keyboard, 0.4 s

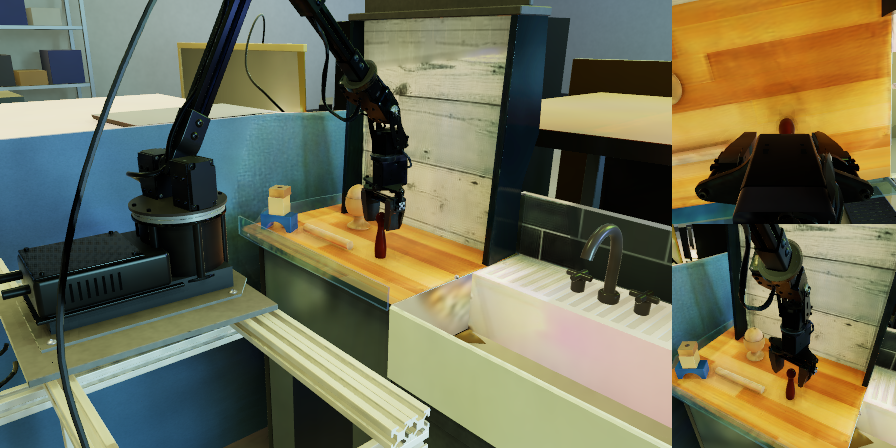R 71 261 812, 2 100 1, 48 0 -88, 52. Camera 324, 0 32 95, 100 0 0

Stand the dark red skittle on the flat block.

> d1 f5 x52
